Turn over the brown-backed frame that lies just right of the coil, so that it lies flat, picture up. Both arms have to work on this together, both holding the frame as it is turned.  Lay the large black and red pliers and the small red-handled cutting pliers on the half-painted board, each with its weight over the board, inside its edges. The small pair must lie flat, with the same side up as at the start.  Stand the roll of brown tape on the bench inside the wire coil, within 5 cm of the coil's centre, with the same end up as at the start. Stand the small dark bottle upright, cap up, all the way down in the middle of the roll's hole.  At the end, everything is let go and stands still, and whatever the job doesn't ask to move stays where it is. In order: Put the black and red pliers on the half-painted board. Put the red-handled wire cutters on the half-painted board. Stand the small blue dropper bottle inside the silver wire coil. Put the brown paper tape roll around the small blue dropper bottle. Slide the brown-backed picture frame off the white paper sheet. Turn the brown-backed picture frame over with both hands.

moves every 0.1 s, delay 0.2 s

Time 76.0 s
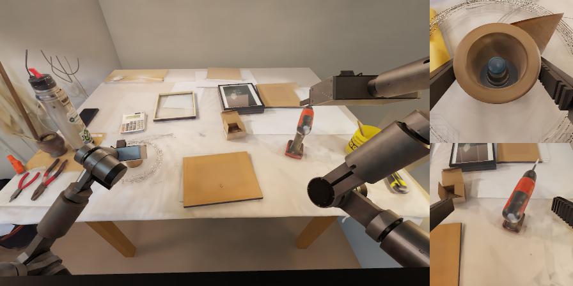C543 R570570364498565576600500503092e558587305 L416636374487575565598500519063e396623280 E500545

L500500500
hold
L500499499
L500498499
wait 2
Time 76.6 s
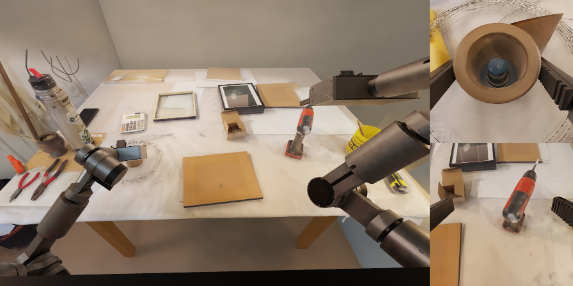C543 R570570364498565576600500503092e558587305 L416636374487574566598500519063e396623279 E500545

hold
L501499500500500500529
L501499500500500500529
L500498500500500500521
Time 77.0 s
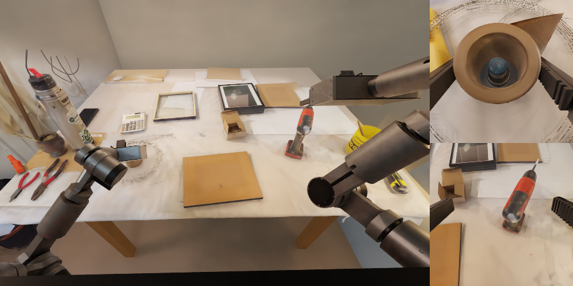C543 R570570364498565576600500503092e558587305 L416636374487574566598500519067e396623279 E500545

L500498500500500500508
L500484500
L500470500
L506466486499503493500
